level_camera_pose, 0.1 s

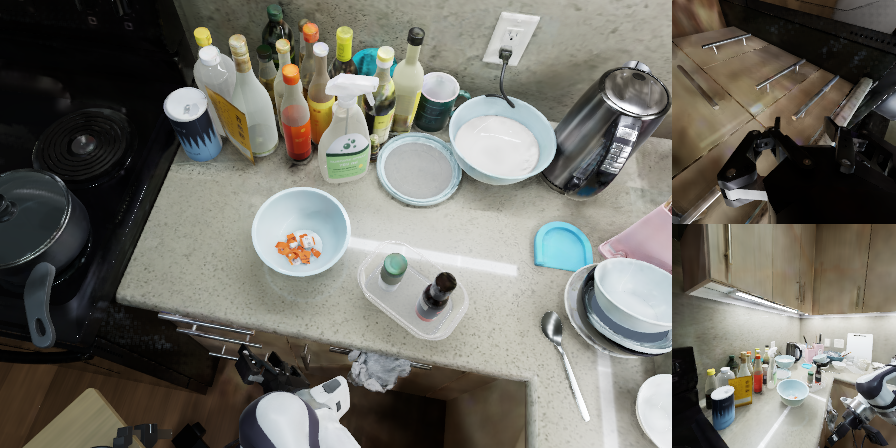R -145 863 153, -53 56 64, -68 -73 7, 65. Camera 805, 1 89 45, 100 -1 0
R464716288447556564432427507065

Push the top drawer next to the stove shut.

R461716284444557560433427507084
